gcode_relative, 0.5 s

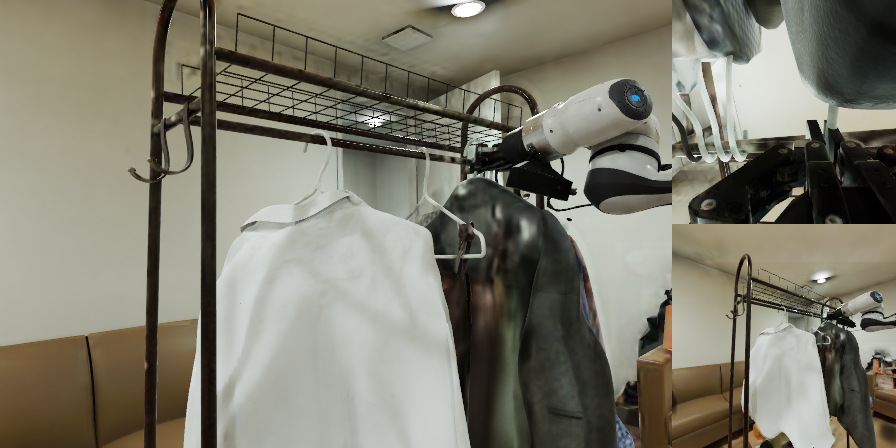R 705 -360 953, 88 -46 -14, 48 86 17, 8. Camera 335 580 803, 63 -77 4, -77 -64 -2

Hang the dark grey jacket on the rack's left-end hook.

G91 G1 X-44.8 Y30.4 Z-0.2 A0.1 B-0.2 C-1.9 S0.2
